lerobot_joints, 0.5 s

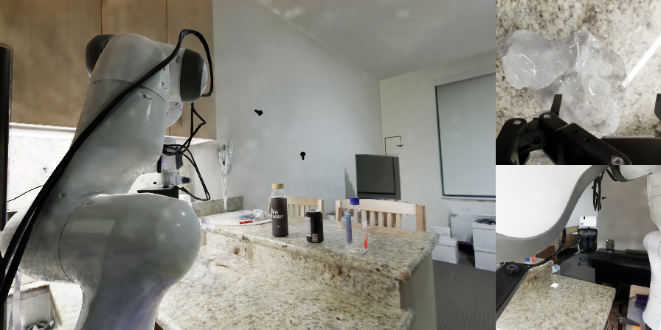R joints 29 15 29 -110 -10 125 32, 349 506 363, 4 1 -100, -53 85 -1, 88. Camera -87 -350 569, 71 70 3, 70 -71 -4
{"j1.pos": 29.0, "j2.pos": 14.9, "j3.pos": 28.7, "j4.pos": -110.5, "j5.pos": -10.5, "j6.pos": 125.5, "j7.pos": 32.2, "grip.pos": 100}

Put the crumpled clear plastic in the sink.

{"j1.pos": 30.0, "j2.pos": 21.2, "j3.pos": 27.4, "j4.pos": -110.3, "j5.pos": -13.1, "j6.pos": 129.3, "j7.pos": 33.6, "grip.pos": 84}
